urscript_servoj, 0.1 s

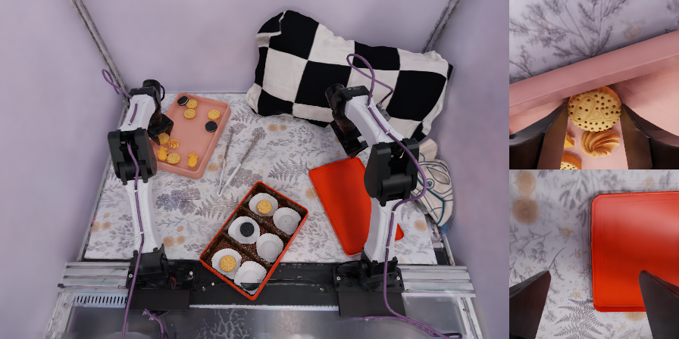R joints 11 120 106 -73 30 82, 413 -281 122, 14 -48 -87, -95 -30 1, 89. L joints 7 144 127 -60 -13 -46, 509 386 35, 19 27 -94, 81 -58 0, 48. Camera -180 6 971, 50 2 -86, 1 -100 -2
servoj([0.1841, 2.0900, 1.8446, -1.2756, 0.5178, 1.4331]) # right
rq_move(0) # right
servoj([0.1238, 2.5052, 2.2080, -1.0552, -0.2314, -0.8044]) # left
rq_move(118) # left

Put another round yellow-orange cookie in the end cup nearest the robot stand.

servoj([0.1249, 2.5151, 2.3333, -1.1834, -0.2321, -0.8025]) # left
rq_move(155) # left
